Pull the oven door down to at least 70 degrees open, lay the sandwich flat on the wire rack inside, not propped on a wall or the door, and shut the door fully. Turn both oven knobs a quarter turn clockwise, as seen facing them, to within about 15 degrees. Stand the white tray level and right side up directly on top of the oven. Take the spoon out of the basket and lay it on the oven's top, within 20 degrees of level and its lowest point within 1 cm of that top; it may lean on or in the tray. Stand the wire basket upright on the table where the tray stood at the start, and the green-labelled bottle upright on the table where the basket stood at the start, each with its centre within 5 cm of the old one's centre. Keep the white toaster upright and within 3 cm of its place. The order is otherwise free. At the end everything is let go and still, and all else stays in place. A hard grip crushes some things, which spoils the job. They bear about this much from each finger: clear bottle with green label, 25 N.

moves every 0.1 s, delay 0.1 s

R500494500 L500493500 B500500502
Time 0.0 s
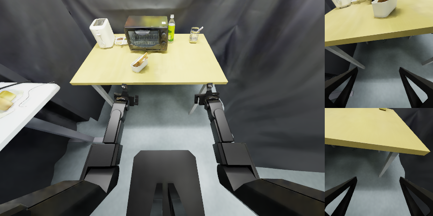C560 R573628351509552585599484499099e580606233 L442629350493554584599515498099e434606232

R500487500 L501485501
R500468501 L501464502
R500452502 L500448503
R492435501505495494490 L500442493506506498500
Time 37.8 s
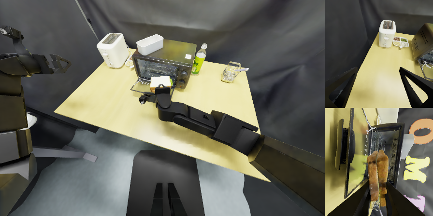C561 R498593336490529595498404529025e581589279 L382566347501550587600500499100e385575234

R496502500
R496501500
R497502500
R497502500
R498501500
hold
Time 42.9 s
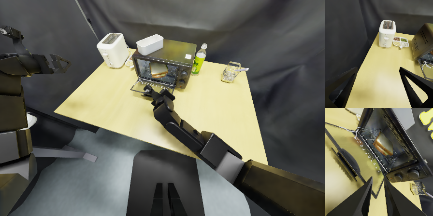C561 R501601330498537593582447523023e565607249 L382566347501550587600500499100e385575234

R500543469496521543490
R501543484495517533491
R503538494495514526493
R503524512497507514495e495500508
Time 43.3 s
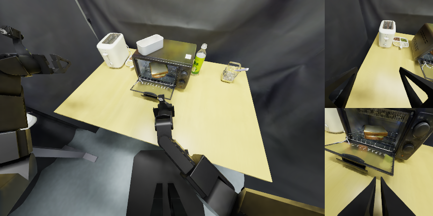C561 R503613325501537593600496501006e555611232 L382566347501550587600500499100e385575234

R504517523497503504495e504498525
R502508526
R501503520
R500506506
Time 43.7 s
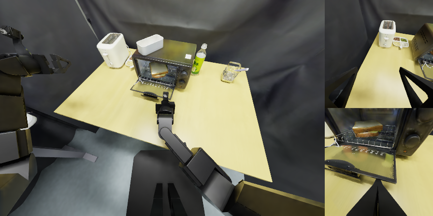C561 R505617333502540592600500498000e555610236 L382566347501550587600500499100e385575234

R500503503e504499507
Re504499505
hold
R498500500
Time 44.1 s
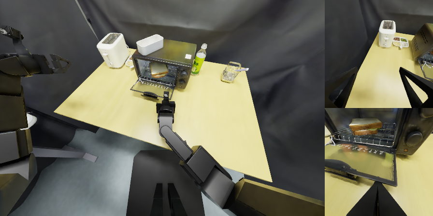C561 R506618334503540591600500497000e556610238 L382566347501550587600500499100e385575234

R497500500
R497500500
R497499500
R498499500
R498499500
hold
R499493500501499500500
R499486500502499500500
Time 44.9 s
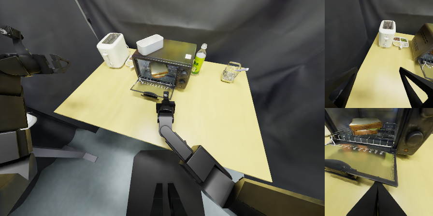C561 R505618334502541591600500498000e556610239 L382566347501550587600500499100e385575234

R500473501506500500500
R501462503511500501500
R501456507513500502500e508497515
R503455510514500501500e510496520
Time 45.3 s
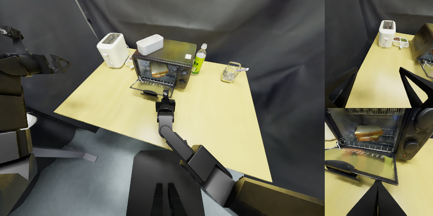C561 R505612334502535593600500498000e557610240 L382566347501550587600500499100e385575234

R505456516512500500500
R507459519508500501500
R509463525504500501500
R512466530500501501500
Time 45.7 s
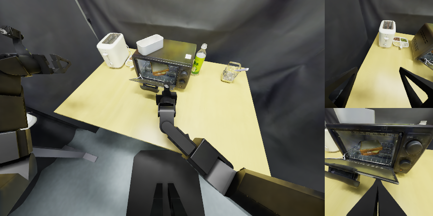C561 R506598341500526597600500500000e560607251 L382566347501550587600500499100e385575234

R514473533497502501500e506486538
R516478534495502501500e507485538
R515485532493502500500
R515491529493502500500
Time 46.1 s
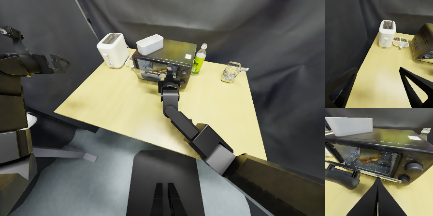C561 R509589353500534594600500500000e561602263 L382566347501550587600500499100e385575234

R513496525494502500500
R512499522495502500500
R511502517497502500500
R510503514498502500500e506493512
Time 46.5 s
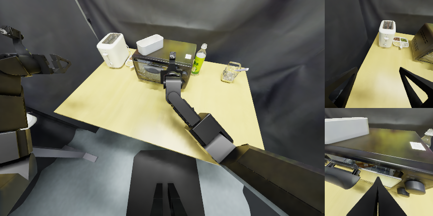C561 R511587361500539592600500500000e562598271 L382566347501550587600500499100e385575234

R508505507e506495507
R507503504
R504505500
R504505500
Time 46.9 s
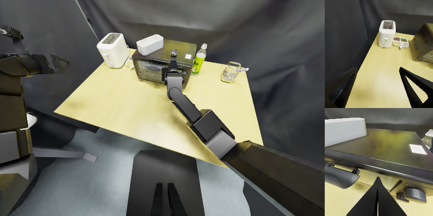C561 R512586363500540592600501499000e563597273 L382566347501550587600500499100e385575234

R504505500
R504505500
R504505500
R504505500
R503505500
R503505500
R502505500
R502505500
R502504500
R502503500
R502503501
R502503501
R502503501
R502504500
R502504500
R502503500
R502503501
R502503501
R502502494
R503500487
R505496476501500492508
R504493466503498485508
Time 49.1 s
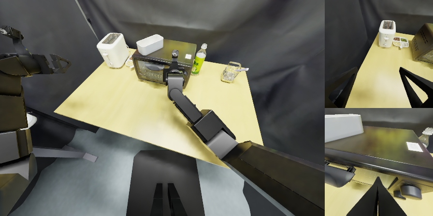C561 R517588361507541591600494495000e566597273 L382566347501550587600500499100e385575234

R502495470504495470524
R507499478506494456519
R512503486506494449529
R516503491506495447520
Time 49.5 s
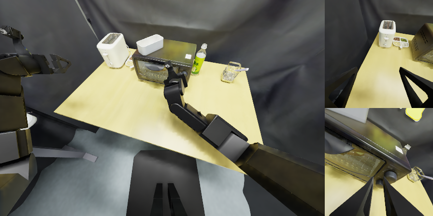C561 R523589351523526594579439497030e577595272 L382566347501550587600500499100e385575234

R513500496506496452526e526490502
R511500496505496456516e521494497
R507502503502498474512
R506503510501498487500
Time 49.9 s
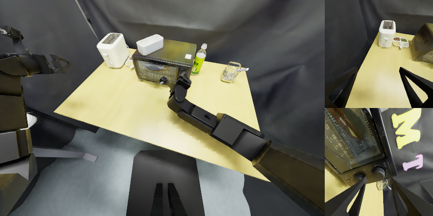C561 R529589351529503596533406493056e587591274 L382566347501550587600500499100e385575234

R501500514501498494500
R498494515e494501503
R495492509501499501495e493504500
R496494502501501503495
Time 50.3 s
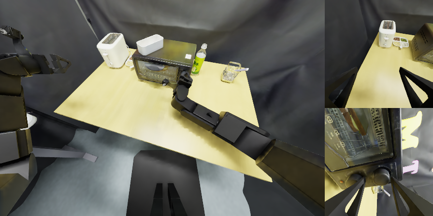C561 R534591357528500596523403493058e589589274 L382566347501550587600500499100e385575234

R489495497501499503490
R490495497500498502490
R490495497500498502490
R490495497501499503490
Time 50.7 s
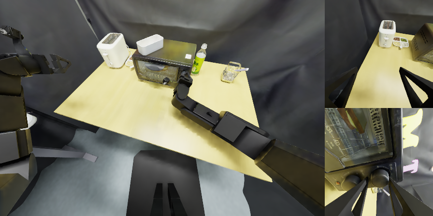C561 R533591357529500596523403493043e589589274 L382566347501550587600500499100e385575234

R491496497501499503490
R492498497500498501490
R492499497500498501490
R493499497500498501495
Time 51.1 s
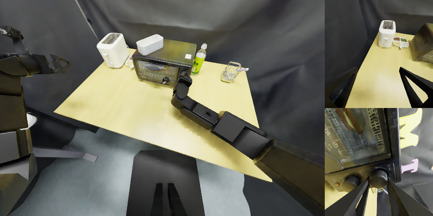C561 R533590357529500596524403492038e588590274 L382566347501550587600500499100e385575235

R494498498500499501495
R495498498502499506495
R495498498503499511505
R496499499507499524500
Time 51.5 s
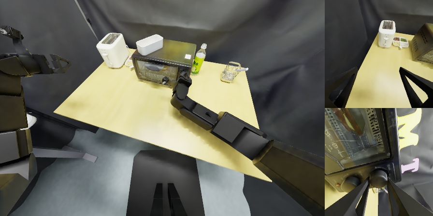C561 R532590356528500596531405491038e586592272 L382566347501550587600500499100e385575234

R499498501510500533500
R499498501513501544500
R500497502516501552500
R501496501516502554500
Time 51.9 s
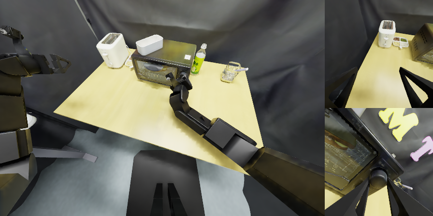C561 R531591356526500596575437480038e579598267 L382566347501550587600500499100e385575234

R502496501516502553500e463517481
R503494501514502544500e468514480
R505494500512502538500
R505494500509502525500
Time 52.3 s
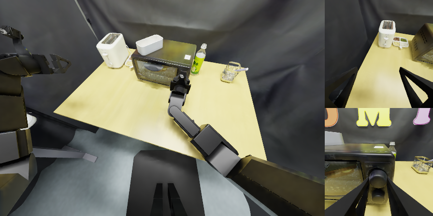C561 R529591356527501596596507473038e565604259 L382566347501550587600500499100e385575234

R507494500505502515500
R507496501503501507500
R508495501
R507496502
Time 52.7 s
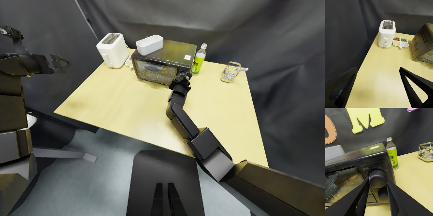C561 R529591356527502596592528474038e559606254 L382566347501550587600500499100e384575234

R507496502
R507496502
R507496502
R507496502
R506496501
R505497501
R504498501
R504498501
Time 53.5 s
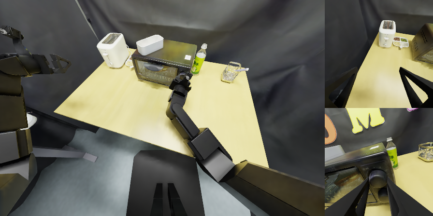C561 R530591356527501596592528474038e560606254 L382566347501550587600500499100e384575234

R504498501
R504498501
R504498501
R503498501
R502498501
R502498501
R502498500
R502498500
R502498501
R502498501
R502498500
R501498500
R501498500
R501498501
R501498501501501500522
R501498501501501500522
R496506501498499500515
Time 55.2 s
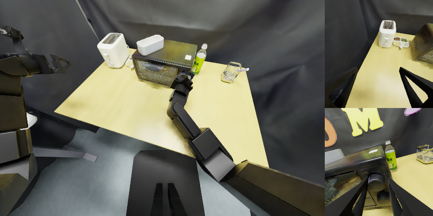C561 R532588356530498595591529472057e560606254 L382566347501550587600500499100e385575234

R493512501496498499500
R493511500497498499500
R493511501497498499500
R493511500497498499500
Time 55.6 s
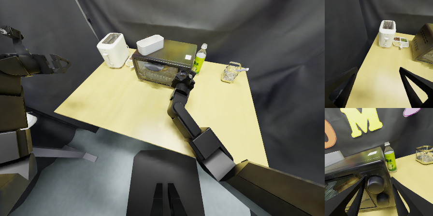C561 R532588356529498596592529472059e560606255 L382566347501550587600500499100e384575234

R493510496497499499500
R492511491497499499500
R490512486496498493500
R488513482494498487500
R490522485490498475500
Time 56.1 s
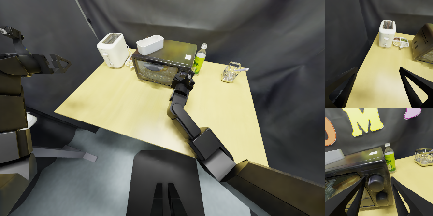C561 R532588353530498595594519471059e563605256 L382566347501550587600500499100e384575234

R491526491487498464500e529490517
R493533497483498455500e532486522
R495527502484499450500
R496529501483499450500
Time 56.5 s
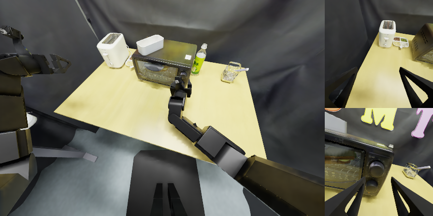C561 R531594351529498596586457473059e574602261 L382566347501550587600500499100e385575234

R495531499483499450500
R500525500486500455500
R499521502487500460500
R498514507491499473500
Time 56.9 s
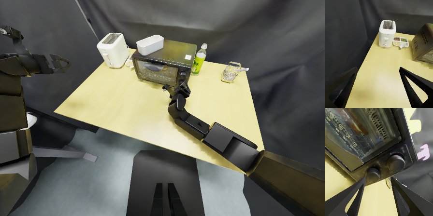C561 R530604351529500596539409488059e582597266 L382566347501550587600500499100e385575234

R500509512495498484500
R500507512497499492500e498497506
R501506510499500497500e496500503
R500507504499501499495
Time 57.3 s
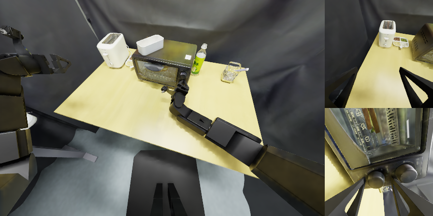C561 R531605356527499596526404492059e584594270 L382566347501550587600500499100e385575234

R498507501498500500495
R498506501499500500490
R498504500499500500490
R498504500499501500490
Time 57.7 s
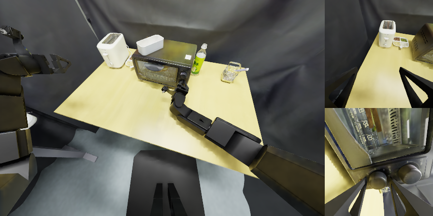C561 R531606356527500596525403493046e584595270 L382566347501550587600500499100e385575234

R498502500499501501490
R498502500499500501490
R498501500500500500490
R498501500500500500490
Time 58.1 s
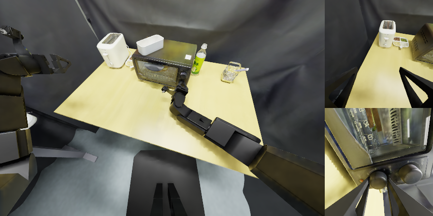C561 R531606356527500596525404493038e584595270 L382566347501550587600500499100e385575234

R498502500499500500495
R498502500499500500495
R498501500501500505495
R498501500503500510505
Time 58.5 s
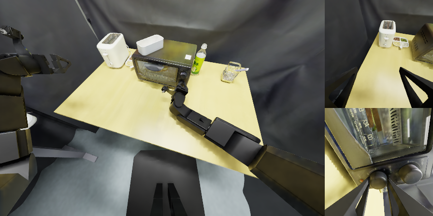C561 R531606356528500596527404492038e582595269 L382566347501550587600500499100e385575235

R499501499507500523500
R500501499509500533500
R500501498512500544500
R500501498515500552500
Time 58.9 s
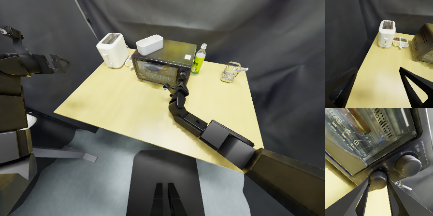C561 R531606357526500597568429482038e576599265 L382566347501550587600500499100e385575234

R500501497515502553500
R500501496515502553500
R501500496513501546500e472516469
R501498496510501539500
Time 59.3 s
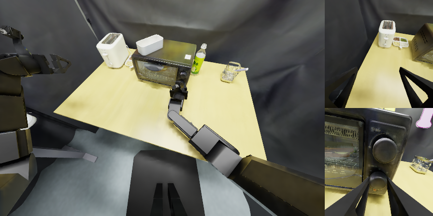C561 R530606357528498596596498472038e565605257 L382566347501550587600500499100e385575234

R502499496507500527500
R502499496504500516500
R502500496502500508500
R502500496500500503500
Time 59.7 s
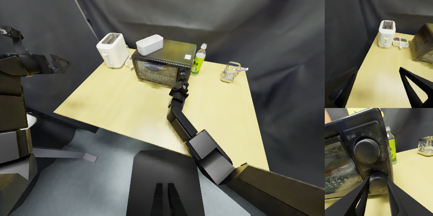C561 R530606357528499596593526474038e559607251 L382566347501550587600500499100e384575234

R502500496
R502500496
R501500496
R501500496
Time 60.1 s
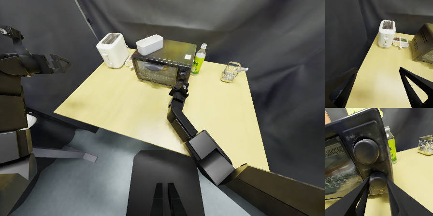C561 R530606357527500596593526474038e559607251 L382566347501550587600500499100e384575234

R501500496
R501500496
R501500496
R500500496
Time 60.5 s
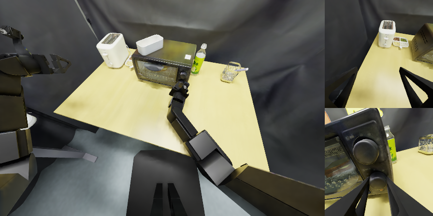C561 R530606357527500596593527474038e559607250 L382566347501550587600500499100e384575234

R500500497
R500500497
R501500497
R500500497
R500500497
R500500497
R501500497501500500522
R501500497501500500522
R500503498499500500515
R500503499
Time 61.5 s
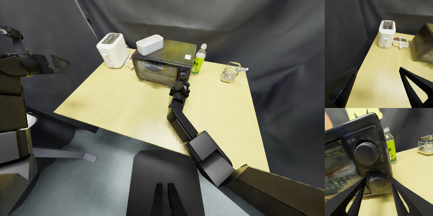C561 R531605356527499596592528474059e559608250 L382566347501550587600500499100e384575234

R500502500
hold
hold
R498502494
R497501489
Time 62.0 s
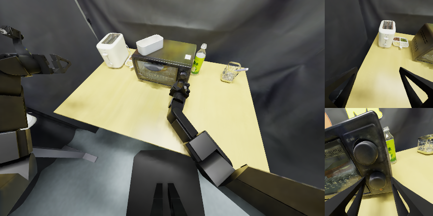C561 R531606356528500596592528473059e559608249 L382566347501550587600500499100e384575234

R494500476
R490496467
R501490472496497500500
R513484482493495499500e536497499
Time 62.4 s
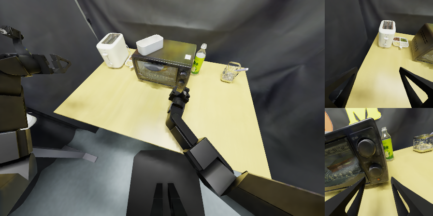C561 R529608345527508596592526472059e563608244 L382566347501550587600500499100e384575234

R535467496493494496500e558490515
R542461504490491495500
R548447511492492496500
R548446511491491496500
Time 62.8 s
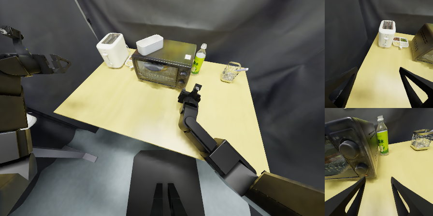C561 R545602343518528594596517477059e584603246 L382566347501550587600500499100e385575234

R549449509490491496500
R551451508490492496500
R554453511489492496500
R555455512489492495500
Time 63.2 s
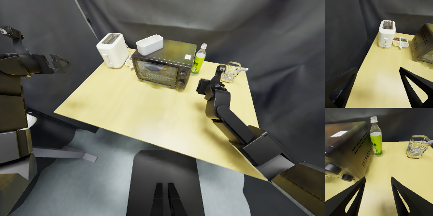C561 R563590345505550587599508489059e609588253 L382566347501550587600500499100e385575234

R560460516489494494500e547453503
R560466517488493495500e540455500
R562476522487495496496
R569483525485496494500
